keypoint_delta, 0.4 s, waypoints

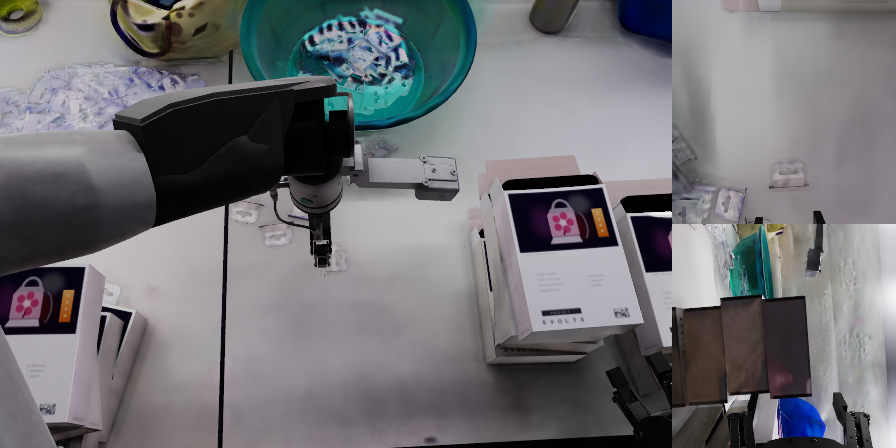R 318 623 94, -34 1 94, 8 -100 4, 70. L -13 727 285, 1 100 0, 5 0 -100, 48. Camera 803, 1 92 39, 100 -1 0

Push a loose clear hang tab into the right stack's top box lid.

R487508492506498502492497496 L503520500499501497500500506
